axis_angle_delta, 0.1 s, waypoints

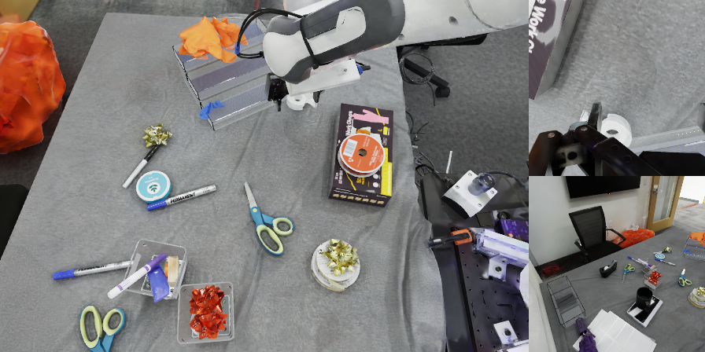R 498 -391 103, -1 2 -100, 94 34 0, 88. Camera 539 137 742, 3 -46 -89, -100 -7 0

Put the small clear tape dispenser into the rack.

position: -1.1 -6.7 -3.4; rotation: -0.44 -0.27 0.86 2.3; gripper: 8.8
